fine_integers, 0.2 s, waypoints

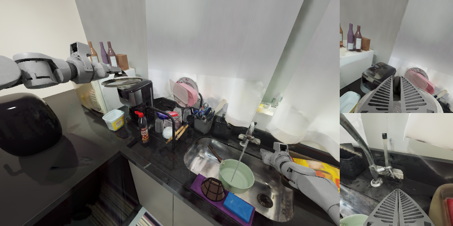R 638 -570 220, 84 -22 -50, -25 -97 0, 0. L 742 263 707, 91 -31 -27, -24 -93 27, 16. Base. Camera 60 25 894, 84 -2 -54, -3 -100 -1
63809,-56950,22023,25996,-3350,14936,0,74225,26251,70658,22428,-516,16273,1630,0,0,0

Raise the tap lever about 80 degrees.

64847,-57036,21424,25989,-3360,14953,0,74242,26274,70634,22448,-511,16251,0,1,6,3
